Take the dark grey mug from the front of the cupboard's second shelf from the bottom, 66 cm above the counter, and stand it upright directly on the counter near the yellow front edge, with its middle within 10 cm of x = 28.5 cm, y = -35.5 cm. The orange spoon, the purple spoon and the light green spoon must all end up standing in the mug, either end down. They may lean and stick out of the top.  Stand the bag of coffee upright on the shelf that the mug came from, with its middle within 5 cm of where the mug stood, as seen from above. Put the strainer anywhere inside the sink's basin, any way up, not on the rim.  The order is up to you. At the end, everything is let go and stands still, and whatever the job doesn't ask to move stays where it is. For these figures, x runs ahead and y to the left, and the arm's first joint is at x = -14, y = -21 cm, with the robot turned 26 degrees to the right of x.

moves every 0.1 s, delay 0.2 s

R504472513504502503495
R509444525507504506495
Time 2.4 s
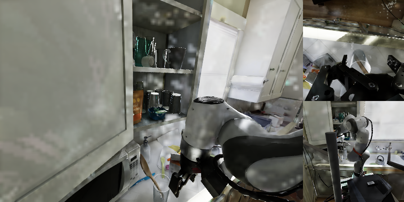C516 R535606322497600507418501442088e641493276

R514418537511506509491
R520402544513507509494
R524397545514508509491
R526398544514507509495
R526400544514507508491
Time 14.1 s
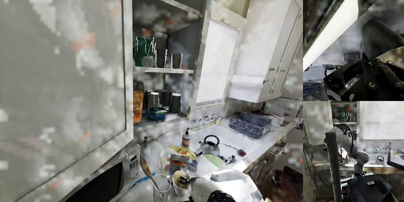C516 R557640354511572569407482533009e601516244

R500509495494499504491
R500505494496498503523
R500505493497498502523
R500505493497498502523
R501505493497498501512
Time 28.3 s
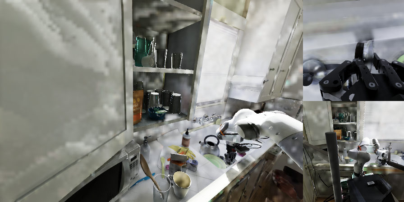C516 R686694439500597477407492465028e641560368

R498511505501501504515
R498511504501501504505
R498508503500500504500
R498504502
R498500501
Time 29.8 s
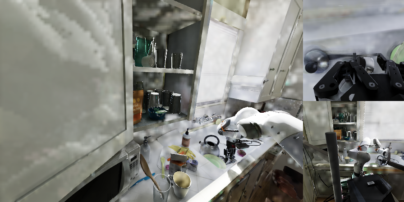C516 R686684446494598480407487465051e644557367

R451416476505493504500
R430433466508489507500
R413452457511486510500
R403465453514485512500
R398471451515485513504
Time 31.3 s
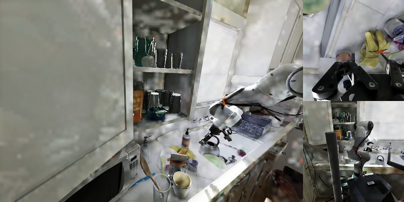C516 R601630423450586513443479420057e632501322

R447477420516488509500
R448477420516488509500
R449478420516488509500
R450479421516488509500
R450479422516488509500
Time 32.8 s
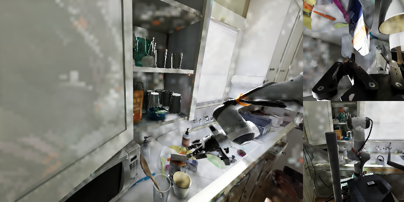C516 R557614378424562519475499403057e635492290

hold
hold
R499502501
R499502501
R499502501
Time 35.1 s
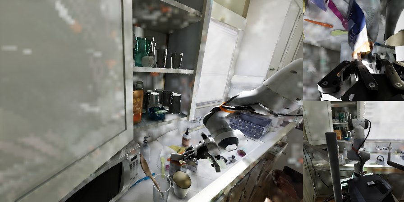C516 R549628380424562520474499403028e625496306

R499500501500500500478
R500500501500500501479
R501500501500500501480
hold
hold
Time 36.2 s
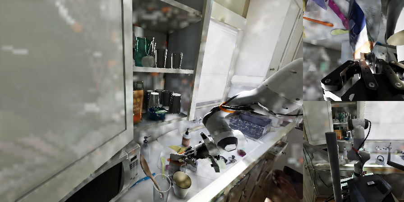C516 R549628381424562521474500404020e626495304

R523407504499507495490
R520398497500509496490
R515395485500511498490
R511395476500513499490
R506396471500514500490
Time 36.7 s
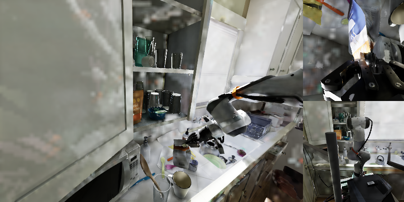C516 R554603387429567523469500405020e635493287

R505397469501515501490
R506398471501515501490
R507400472501515501490
R507401473500515501490
R505399476500515501490
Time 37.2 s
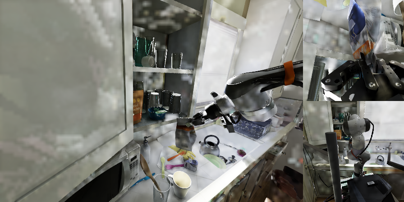C516 R553567381433567533456500410019e646498258

R503398478500515501490
R501398480500515501490
R500398483500516501490
R500397486500516501490
R499397492500516501490
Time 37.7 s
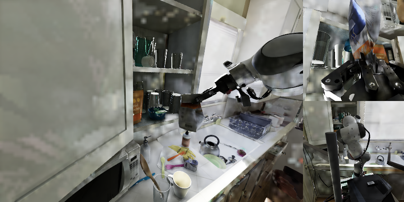C516 R553531373438565544443500418019e645508240

R498396497500516501490
R497397504500517501490
R495397509500517501490
R494397516500517501490
R493396521500517502490
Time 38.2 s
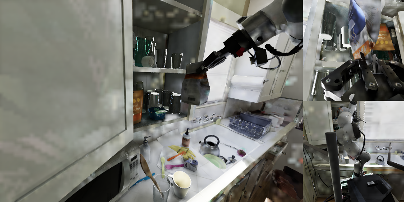C516 R551497369445564555430501429019e638508239

R491397527500516502490
R489397532500516503490
R484421541500513503490
R479444548500510503490
R477469553500507503490
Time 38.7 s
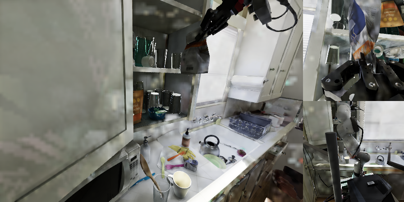C516 R547465374456563564419502442019e628501254

R475483554499505503490
R475488553500503503490
R473488551501503504490
R472487550502503504490
R471487550503502505490
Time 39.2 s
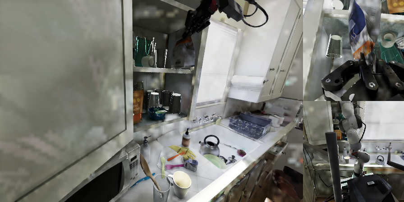C516 R538461393460565565416502446019e623495277

R479484535502502506490
R488484521502501506490
R495483509501502505490
R498483501502503504490
R499484496503503503490
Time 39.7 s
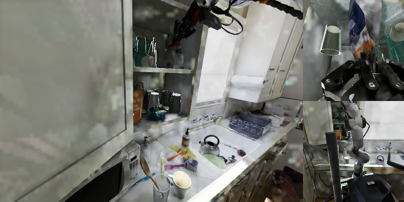C516 R531462408459564565416501445019e623494295

R500486494502503502490
R501489495502503501490
R501493497
R501499499
R501502500
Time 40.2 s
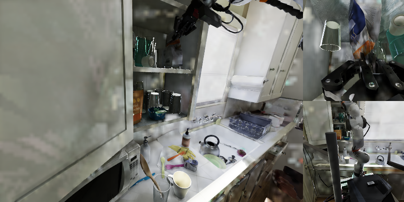C516 R530458408458562567415500447019e623495297

R501503500
R500502500
hold
hold
hold
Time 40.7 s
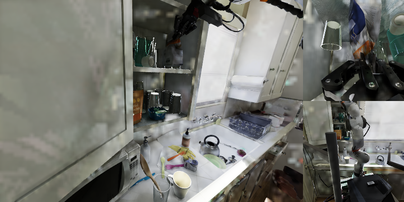C516 R530458408459562567415500448019e623495297

hold
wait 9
R501505500
R501510500
R500513499
R499514498
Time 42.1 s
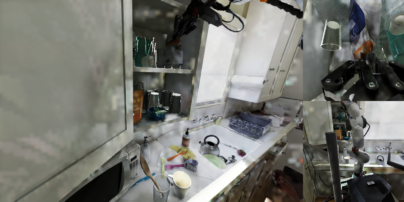C516 R530458408459562567415500448019e623495298

R499510498
R499507499
R500504499502499500534
R499504500502499500534
R499503500502499500534
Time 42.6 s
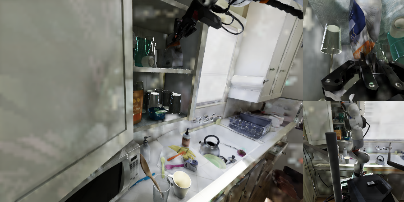C516 R530461408460563566414499449019e623494295

R499505500502499500524
R500507500501499499514
R501507500500500499505
R502505500
R501502501
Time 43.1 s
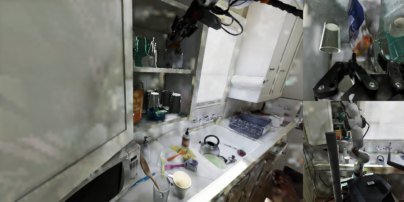C516 R530461407458562567415499447053e623494293

hold
hold
hold
hold
R498499499
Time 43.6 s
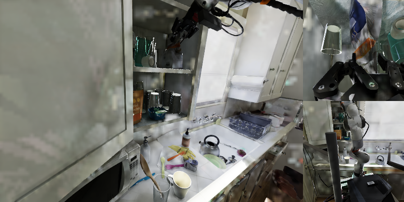C516 R531462408459562567414500448053e623494291

R511498478
R525497457
R539496439
R549497427502503498500
R550513423501502496500
R550530425500501495500
R538562445499499493500
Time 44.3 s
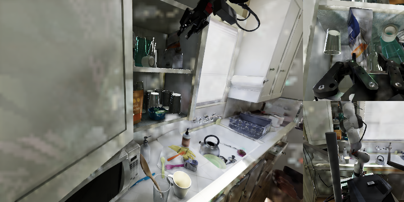C516 R538459393456561566416499446053e624495275

R526588465498497491500
R515606482498495489500
R508612492498494489500
R505611495499493489500
R502608493499492489500
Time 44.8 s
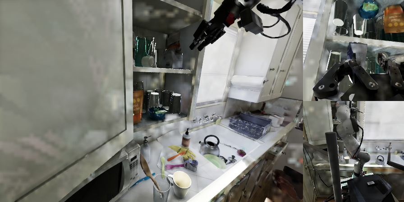C516 R547480376461566565418507443053e629502250

R499605491500492489500
R497604489500491488500
R496603489500491488500
R495602489500491488500
R494600489500491488500
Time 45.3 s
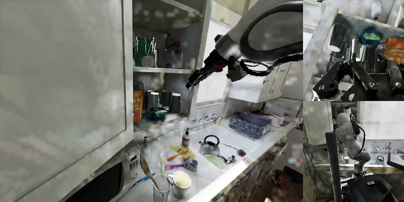C516 R548520376466572560425517437053e634506242

R493600488500490488500
R491599489500490488500
R489600489500489488500
R487600490499489488500
R486600490499489487500
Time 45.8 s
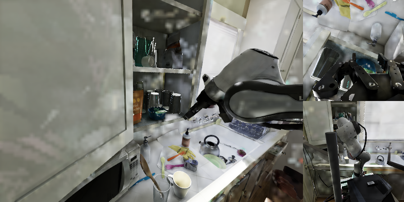C516 R549558375472577557433527431053e635506243

R484600490499488487500
R483600492499488486500
R483596498498488485500
R482592503497487484500
R481578509496486484500
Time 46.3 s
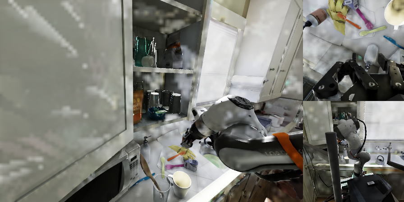C516 R549595374481581555446538425053e626501254

R479566512495485484500
R475551516495485484500
R472542520495484484500
R473535526496483481493
R475532532497481478493
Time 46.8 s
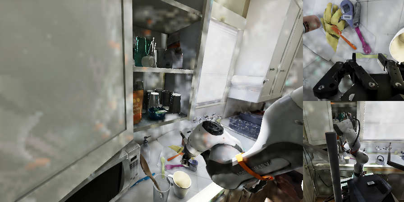C516 R553625379495586550469546417053e607501274

R478529543497477471492
R480527554498474466500
R481528562499472462493
R480529566500471460500
R476520549502478471500
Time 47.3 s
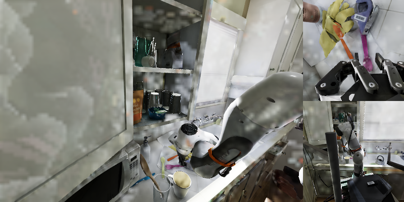C516 R554640393513589544503544410042e593507291

R471510531503485482500
R468500515503491491500
R467491507503493496500
R468486504503494499500
R470484504502495500500
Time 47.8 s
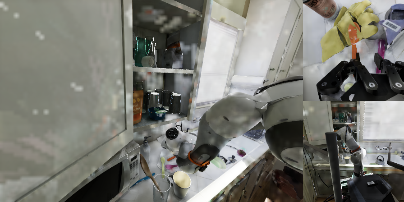C516 R557650406531583546531536412038e579520299

R475486502502497501500
R482490499
R491494497
R498498496
R502500497
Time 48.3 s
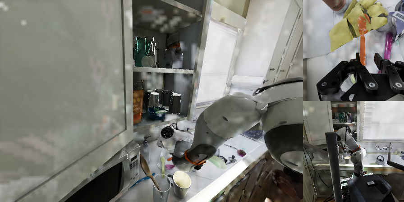C516 R549647408529582549536538415038e578521299

R503500497
R503500498
R503500498
R503500498
R503500498
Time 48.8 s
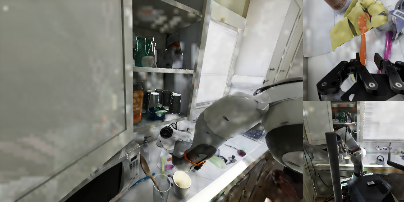C516 R548646408529582549535539415038e578521298

R502500499
hold
hold
hold
hold
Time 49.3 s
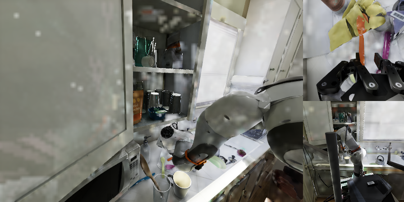C516 R549646407529583548535538414038e579520299

R503510508499498501500
R507519515498497502500
R511528522497497503500
R513534528496496504500
R510532524497497503500
R505528519498497502500
R498524513
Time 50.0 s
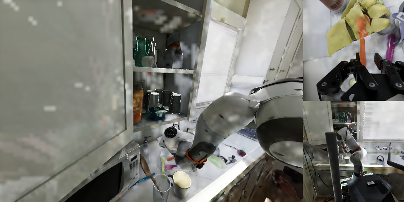C516 R553652411526584547535537414038e579522304

R493522509
R492517508
R492513509
R493510510
R493508510
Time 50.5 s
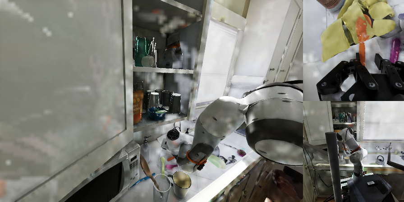C516 R555657413525585546536536414038e578525308

R494508510499499501461
R494508510499499501461
R495507509500499501465
R497506506500500500475
R498504503500500500485
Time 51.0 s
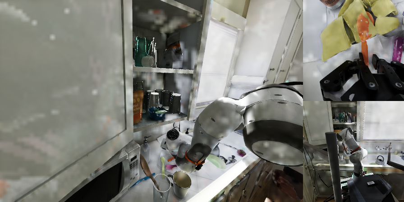C516 R554658415524586546536536414020e577526309

R498503500500500500485
R499502499500500500485
R499502499
R499502498
R499502498
R499502498
R496484491
R492467485501500500490
R495446475506502500490
R502428466511504499490
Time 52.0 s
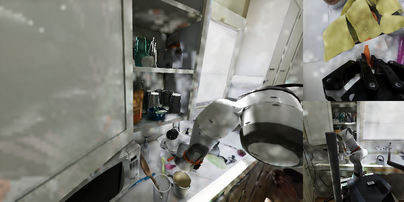C516 R553659416523586546536537414015e577526308

R513419457515506499490
R522420450517507499490
R529425448518508500490
R534430449518509501490
R533437448512507506490
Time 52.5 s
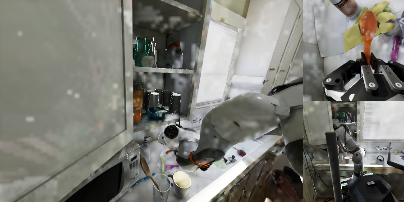C516 R548633409524575561536552422015e580519287

R530442447505505512490
R526461449493500518490
R522482449481496523490
R519508452472493525490
R516528455466491525490
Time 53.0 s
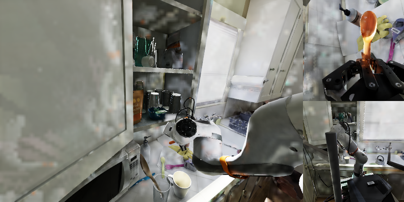C516 R549603394516567573527568432015e597510262

R513543457464489523490
R509549458465488520490
R506551459467488518490
R504550459469487516490
R504549459471487514490
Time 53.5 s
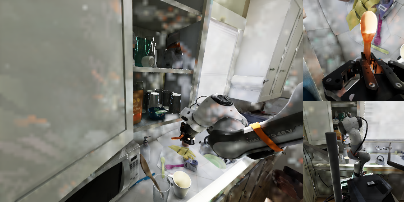C516 R549596384480584550514553417015e627495271

R504548459472487513490
R504548456470485515490
R501545454468483517490
R498541454467482520490
R495538456466481521490
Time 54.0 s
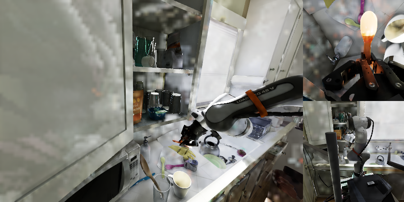C516 R546599376451585520515531406015e640492283

R494537457466481522490
R494538458466482522490
R494540459466482522490
R495541458466482521490
R499542467475487512490
